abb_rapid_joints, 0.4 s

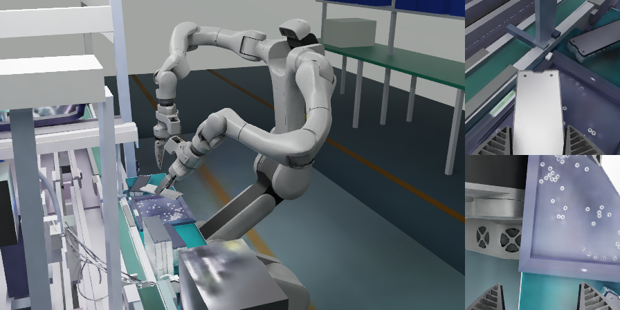R joints 20 -52 -116 -126 36 -63 49, 166 -177 139, 0 1 -100, 100 5 0, 69. L joints 54 47 43 -125 -62 65 5, 236 -20 109, 37 -54 -75, -82 -58 1, 48. Base. Camera 668 1675 870, -36 -87 -34, -92 38 0
T_ROB_R: MoveAbsJ [20.0,-52.4,-115.8,-126.1,36.3,-63.5,49.4], vmax, fine, tool0;
T_ROB_R: g_MoveTo 69.3;
T_ROB_L: MoveAbsJ [54.0,47.3,43.5,-125.0,-62.1,64.9,5.3], vmax, fine, tool0;
T_ROB_L: g_MoveTo 48.3;
Set_base [0.0,0.0,0.0];

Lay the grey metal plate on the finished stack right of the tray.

T_ROB_R: g_MoveTo 68.8;
T_ROB_L: MoveAbsJ [44.0,51.4,56.0,-124.8,-50.0,56.9,-15.8], vmax, fine, tool0;
T_ROB_L: g_MoveTo 4.1;
Set_base [-0.1,0.1,0.0];
